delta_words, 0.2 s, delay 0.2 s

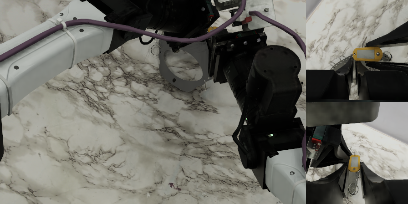R 117 609 374, -24 19 95, 97 1 24, 20. L 95 637 401, 77 59 24, 26 5 -96, 2. Camera 755, 0 92 38, 100 0 0

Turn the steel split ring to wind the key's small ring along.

R up 6 tipaway 1 close 20 L left 1 down 1 near 2 tipright 1 open 11
